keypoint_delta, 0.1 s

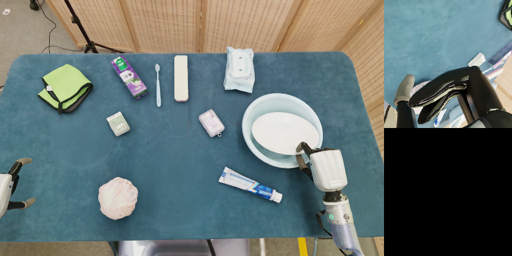R 317 686 193, -55 66 52, -14 -68 72, 5, tips -13 101 105, -32 112 137, -31 82 86, -44 80 72, -56 85 58. L -442 665 108, 44 78 44, 0 -49 87, 100, tips 26 62 138, 36 149 138, 39 76 92, 48 77 72, 67 76 67. Camera 806, 1 93 37, 100 -1 0

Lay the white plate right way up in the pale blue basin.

R499514500499497503501504495t500500501i500500500l500500500 L500500500500498504500502496t500500500
